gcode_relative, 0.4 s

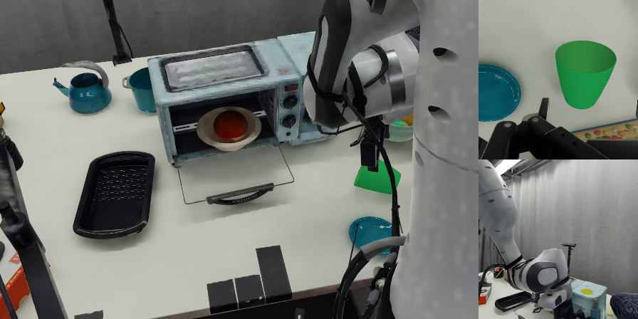R 493 -164 108, 4 -24 -97, 82 -55 17, 88. Camera -109 197 722, 72 -9 -69, -15 -99 -4

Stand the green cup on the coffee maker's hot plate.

G91 G1 X1.5 Y-9.0 Z-34.6
